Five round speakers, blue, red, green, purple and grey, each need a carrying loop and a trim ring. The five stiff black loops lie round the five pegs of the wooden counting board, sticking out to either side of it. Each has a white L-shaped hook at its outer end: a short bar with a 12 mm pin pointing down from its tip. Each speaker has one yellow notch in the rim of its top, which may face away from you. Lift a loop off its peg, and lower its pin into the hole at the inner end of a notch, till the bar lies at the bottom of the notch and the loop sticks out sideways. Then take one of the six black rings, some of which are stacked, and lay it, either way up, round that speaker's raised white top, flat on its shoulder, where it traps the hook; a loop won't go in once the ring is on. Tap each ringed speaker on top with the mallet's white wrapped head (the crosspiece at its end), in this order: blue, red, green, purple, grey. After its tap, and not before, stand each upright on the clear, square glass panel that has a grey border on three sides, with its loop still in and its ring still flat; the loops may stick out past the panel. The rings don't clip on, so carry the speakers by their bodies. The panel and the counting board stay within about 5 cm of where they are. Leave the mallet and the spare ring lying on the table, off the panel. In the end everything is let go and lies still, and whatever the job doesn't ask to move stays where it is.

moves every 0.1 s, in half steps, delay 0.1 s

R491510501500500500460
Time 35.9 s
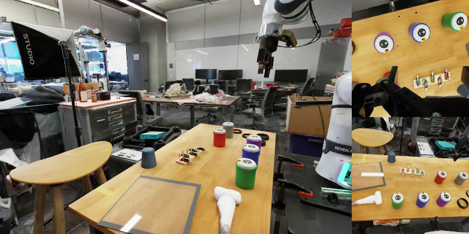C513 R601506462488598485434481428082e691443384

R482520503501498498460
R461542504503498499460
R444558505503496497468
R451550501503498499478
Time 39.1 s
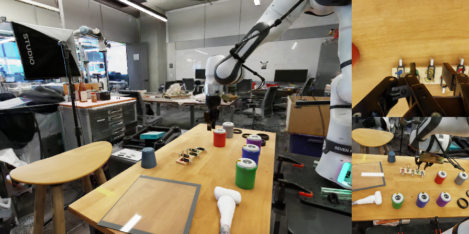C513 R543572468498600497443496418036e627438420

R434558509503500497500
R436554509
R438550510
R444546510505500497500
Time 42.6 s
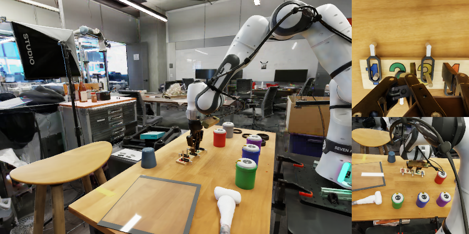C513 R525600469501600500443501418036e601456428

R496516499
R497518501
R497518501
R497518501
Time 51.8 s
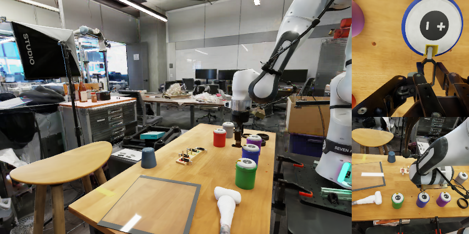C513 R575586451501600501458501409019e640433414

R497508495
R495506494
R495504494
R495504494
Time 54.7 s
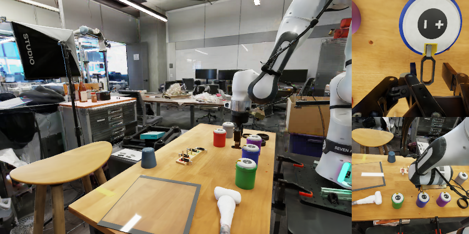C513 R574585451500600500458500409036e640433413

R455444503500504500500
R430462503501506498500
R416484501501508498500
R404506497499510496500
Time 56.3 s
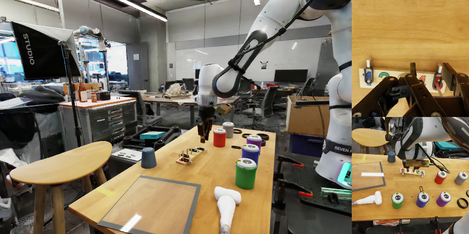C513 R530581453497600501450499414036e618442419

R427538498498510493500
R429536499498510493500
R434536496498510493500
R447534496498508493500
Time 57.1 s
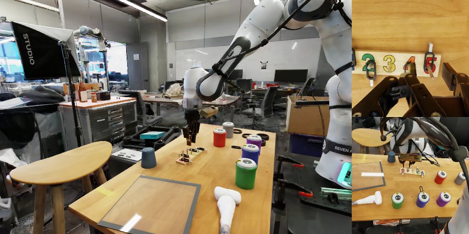C513 R518584454498600501447499415036e608448421

R473534493497506495500
R473534493500506494500
R475532492500506494500
R482530492500506494500
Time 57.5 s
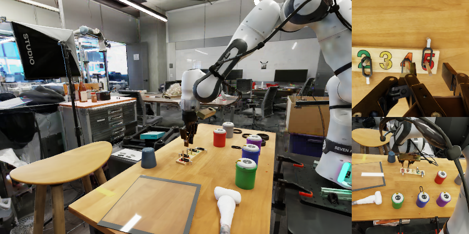C513 R515585454497600500446499416036e606450421

R487528494500506494500
R491526495498506493500
R493524496498506493500
R494522494500504494500
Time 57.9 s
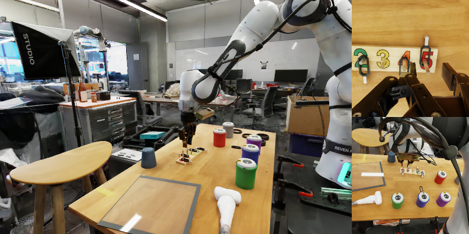C513 R514586454498600500446499416036e604451421

R495524494500504494500
R495522494499504496500
R495516496
R496508501
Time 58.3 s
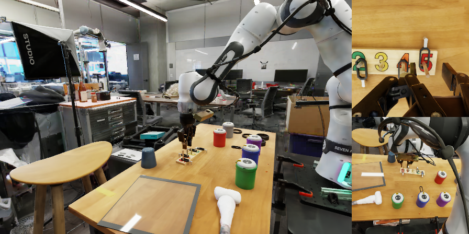C513 R513589453500600500444500417036e603452421

hold
R501496503
R504494501
R504496501
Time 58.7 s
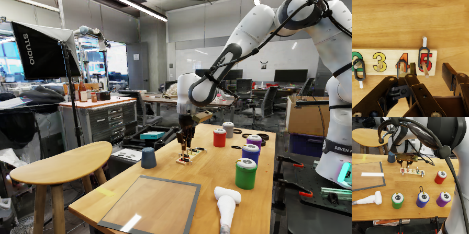C513 R513589453500600500444500417036e602453422

R504496501
R504496501
R504496499
R504496499
R504496499
R504496499
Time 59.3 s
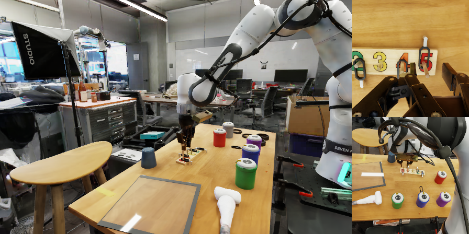C513 R513589453500600500444500417036e602454422

R503508497
R502520494
R502536494500502500500
R501552496500504500500
R499562497
R496564501
R491552501
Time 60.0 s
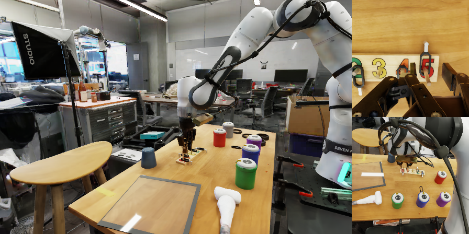C513 R515595452502600499443501418036e600455422

R489542503
R487534502
R486530504
R484530503
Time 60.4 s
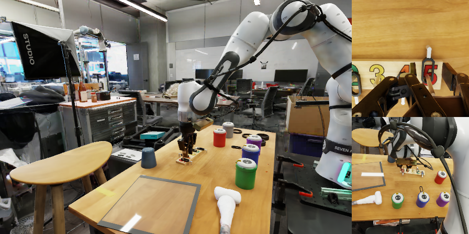C513 R515599452502600499443501418036e598457423

R484532503
R484534503
R484534503
R484534503
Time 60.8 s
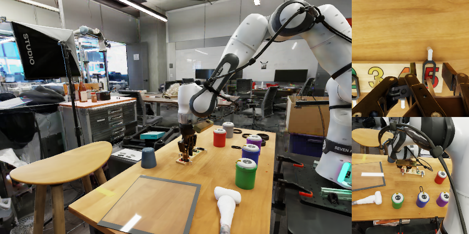C513 R515601452502600500443501418036e597458423

R482528503
R482524505
R482518505
R482516505
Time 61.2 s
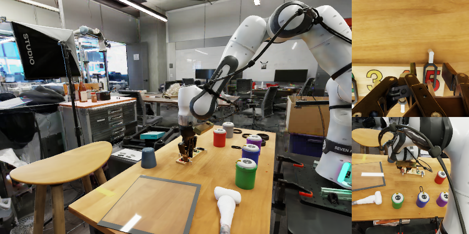C513 R515602452502600500443501418036e597459423

R482516505
R482516505
R486516504
R491512501
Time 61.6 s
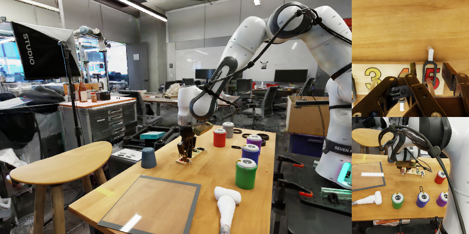C513 R514604453501600500443500418036e596460424

R494506500
hold
hold
R501496498
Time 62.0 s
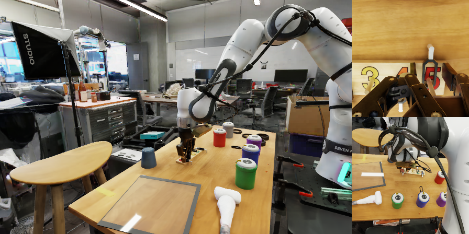C513 R513605453500600500443500418036e595461424

R503498497
R503498497
R503498497
R503498497
R503498497
R504498499
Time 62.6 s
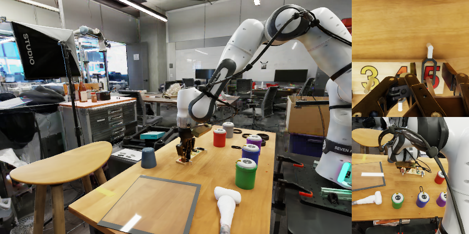C513 R513605453500600500443500418036e595461424

R504498499
R504498499500500500463
R504498499500500500463
R504498499500500500467
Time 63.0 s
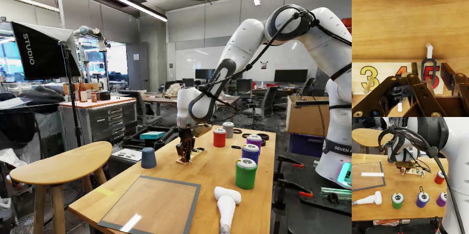C513 R513605453500600500442500418022e595461424

R504498499500500500477
R504498499500500500480
R504498499500500500480
R504498499500500500480
R504498499
hold
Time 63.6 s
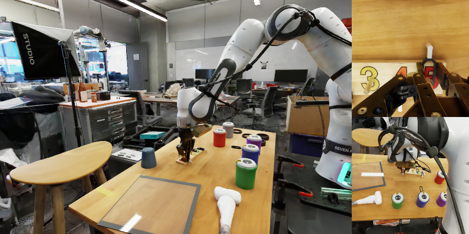C513 R513604452500600500442500418019e595461424

hold
hold
R494486505
R489476507
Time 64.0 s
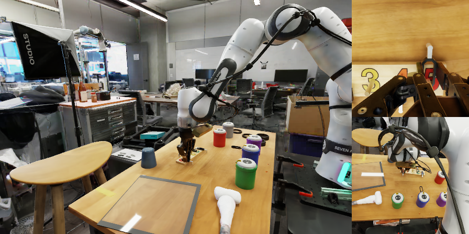C513 R513604452500600500442500418019e596460424

R486448510
R486426510
R494394506
R501370504499498496490
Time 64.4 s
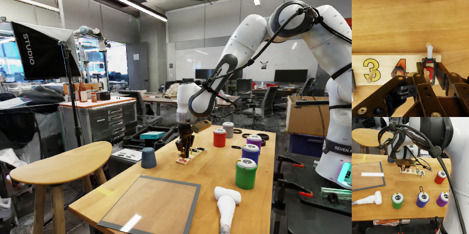C513 R511596453498600500442499418019e599457422

R524386484499494496490
R546412466501490496490
R566440452501486496490
R578466441502482494490
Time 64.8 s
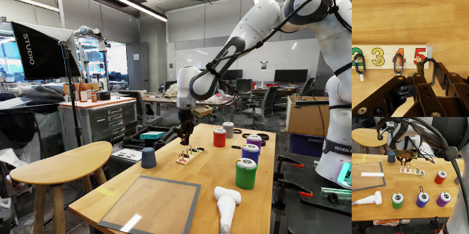C513 R514581449498600500444499417019e607449419

R583476436502482494490
R583480438503482497490
R559484458503486499490
R557482459504484501490
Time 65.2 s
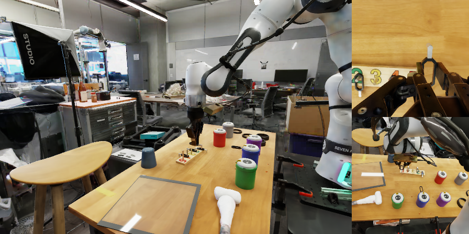C513 R526578438501600498450499414019e616442415

R558482457504484501490
R564480449504482501490
R548482461504486501490
R551480459505484504490
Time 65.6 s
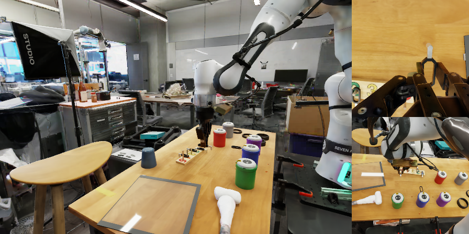C513 R534577431502600498454499411019e623438412

R554478456505484504490
R561478448505482504490
R546480462505486504490
R543482463505486504490
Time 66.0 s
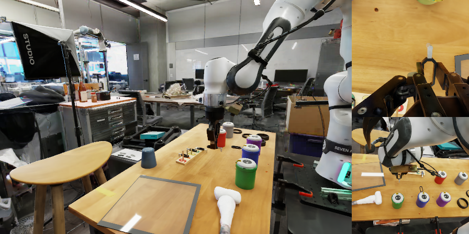C513 R542575423501600498459499409019e630435409

R540484466505486504490
R537488468503486503490
R532488470503488503490
R522488478503490503490
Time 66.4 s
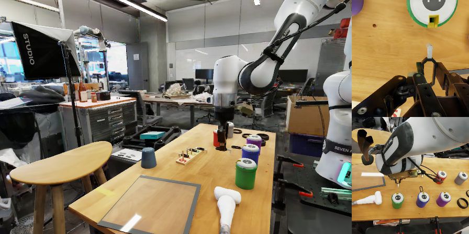C513 R549575417502600499463499407019e637433407

R514494483503492503490
R506498487503492503490
R501502490503494503490
R499504491503494503490
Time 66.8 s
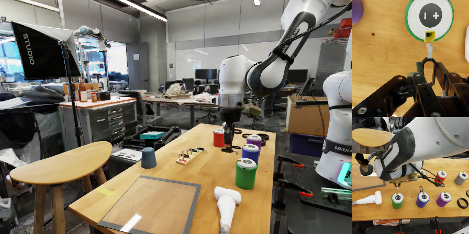C513 R553576414502600499465500406019e640433406

R497504491503494503490
R497504491503496503490
R496504492503496503490
R491500495
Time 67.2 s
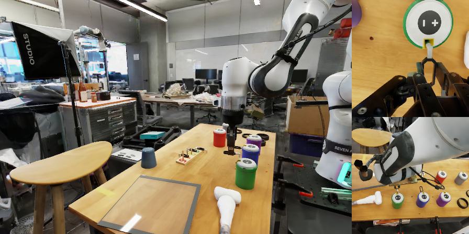C513 R555578413502600499467500406019e640433406

R488496498
R485494500
R483494501
R483492501
R483492501
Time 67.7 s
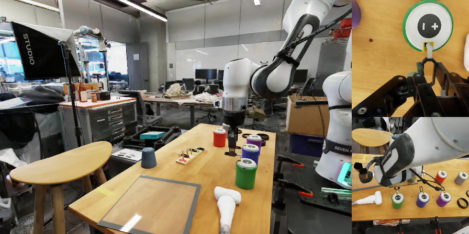C513 R555578412501600499467500406019e640433406

R485494501
R489494503
R491496503
R493496502
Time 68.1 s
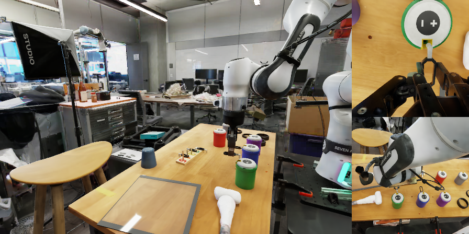C513 R554577412500600500468500405019e640433405

R495498503
hold
hold
R504502501
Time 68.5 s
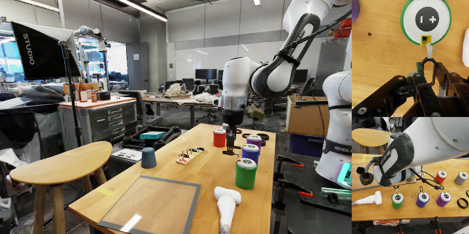C513 R553577413500600501467500405019e640433405

R504502501
R504502501
R504502501
R504502501
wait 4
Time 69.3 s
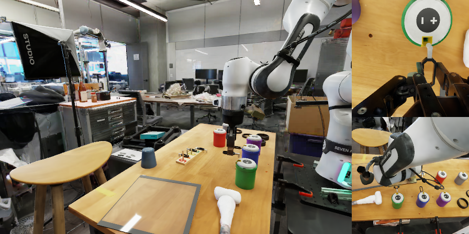C513 R554577413501600500468501405019e639433406

hold
R500506500
R500510500
R500516500
R498520499
R496522501
R494524500
R491524501
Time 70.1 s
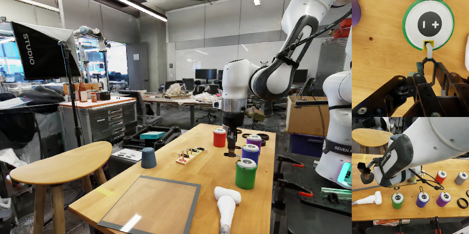C513 R555579413502600500468501405019e638433406

R489524501
R490522499
R490520499
R490518499
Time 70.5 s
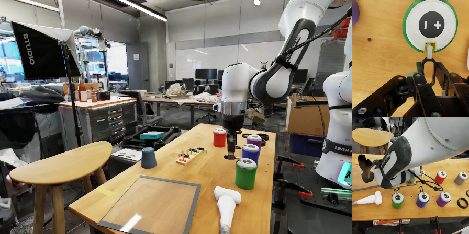C513 R555582413502600500468501405019e635434406

R492518499
R494520500
R494520500
R496522499
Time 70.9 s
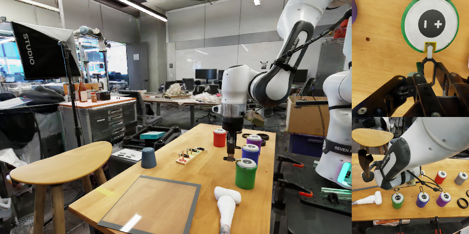C513 R554584412502600500468501405019e633434407

R498522499
R498522499
R498520499
R498516499
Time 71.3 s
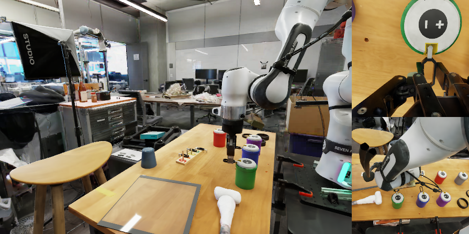C513 R554586413502600500468501405019e631435407

R498512499
R498510499
R498508499
R498506499
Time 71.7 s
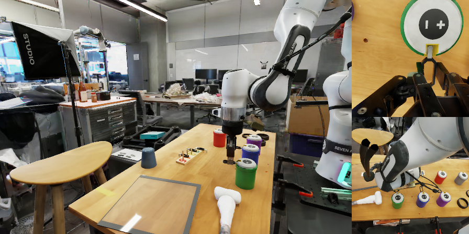C513 R554587412501600500468501405019e630435407

hold
hold
hold
hold
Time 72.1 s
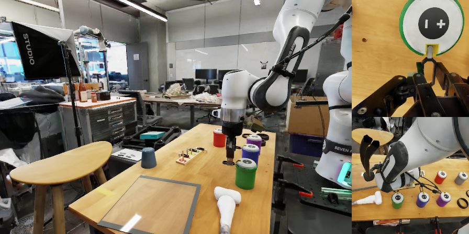C513 R554587412501600500468501405019e629435407

R502498501499500502518
R502498501499500502518
R504498501499500502518
R504498501500500500509
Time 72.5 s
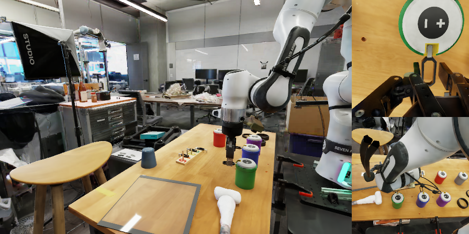C513 R554588412500600500468500405036e630435407

R504498501
R502496501
R502496501
R502496501
R502496501
R502496501
hold
R502486501
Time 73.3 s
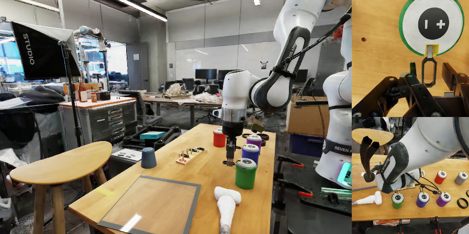C513 R554587412500600500468500405036e630435407

R502474501
R499454504
R498440508499496497500
R489444515499480497500
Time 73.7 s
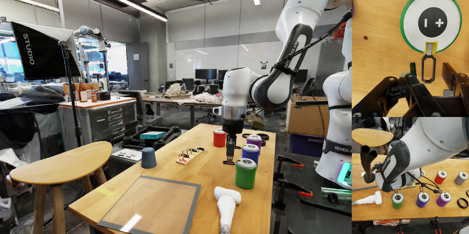C513 R554583413500600501468501405036e634434407

R483452522498464499500
R474470529496454499500
R468486534497448497500
R466498535497446497500
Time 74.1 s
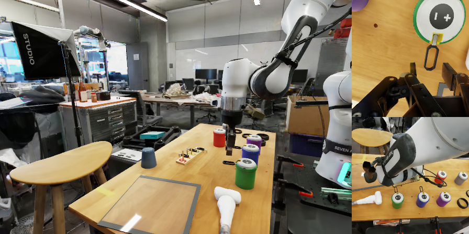C513 R552576417498600501490501401036e638433406

R461506536497444495500
R459514535497444495500
R457518537497442495500
R455522536497442495500
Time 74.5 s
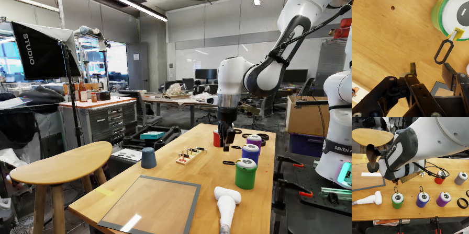C513 R548576422498600501518502402036e636434408

R454522538497442495500
R454522538497442495500
R454522538497444495500
R454522538497444495500
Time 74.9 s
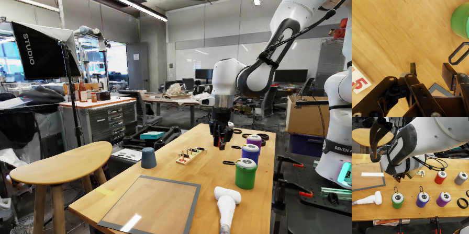C513 R544577427498600501541502409036e632435410

R454522538497442495500
R454522538497442495500
R454522538497442495500
R454522538497442495500
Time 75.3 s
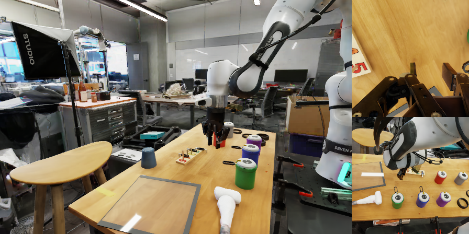C513 R540578433498600501565502424036e628436412

R452524537499442496500
R452524537499442496500
R452524537499442496500
R454524538499442496500
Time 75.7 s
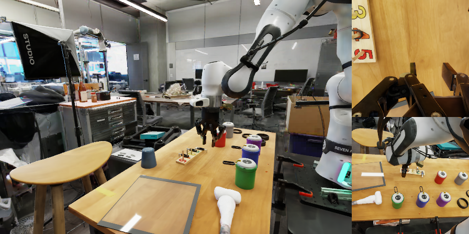C513 R536579438498600501583502445036e624438414

R454524538499442496500
R453526536499440496500
R453526536497440495500
R453526536497440495500
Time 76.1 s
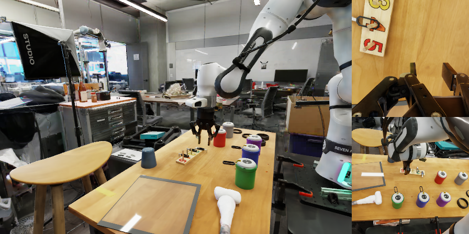C513 R531580444499600501596502473036e620441417

R453526536497440495500
R452528537499440497500
R453528536499440497500
R453528536499442497500
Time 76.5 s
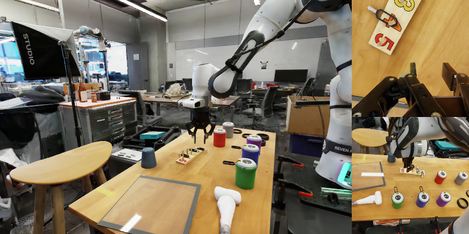C513 R527580449498600501600502498036e617443420

R453528536497442495500
R453528536497442495500
R451528535497440495500
R451530535497440497500
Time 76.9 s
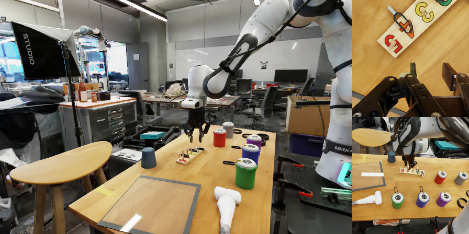C513 R523581455499600501597501526036e614445424

R452530533497440497500
R454532534497442497500
R454532534497442497500
R454534532497444497500
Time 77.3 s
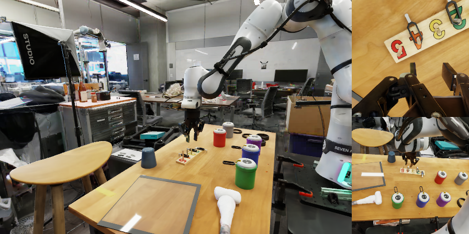C513 R519582460499600502585500552036e611448428

R457534528497450497500
R461534523497456497500
R469532513497470497500
R472532508497478497500
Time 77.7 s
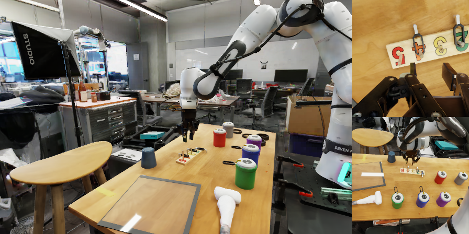C513 R515584465499600502572499569036e609452432

R475532507497480497500e482536543
R474532509497480497500e485536548
R476532511494480498500
R475534513494482498500
